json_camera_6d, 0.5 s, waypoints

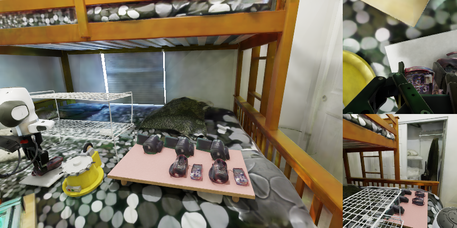R -555 230 722, 6 95 32, -89 -9 44, 44. Camera 509, -2 -95 -30
{"arm": {"position": [-0.555, 0.230, 0.722], "rotation": [-0.442, 0.314, -0.840, -0.895, -0.088, 0.438], "gripper": 0.044}}

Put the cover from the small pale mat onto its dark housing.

{"arm": {"position": [-0.606, 0.213, 0.767], "rotation": [-0.549, 0.314, -0.775, -0.835, -0.163, 0.526], "gripper": 0.004}}
